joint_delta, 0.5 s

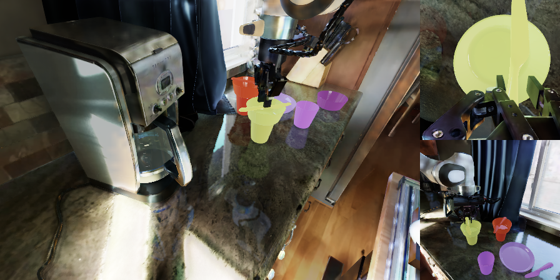R joints -11 -3 12 -130 2 127 -56, 507 18 157, -2 2 -100, -83 56 3, 33. Camera 270 537 428, 52 -60 -61, -75 -66 1

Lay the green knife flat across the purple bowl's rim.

R502511501480481540513499
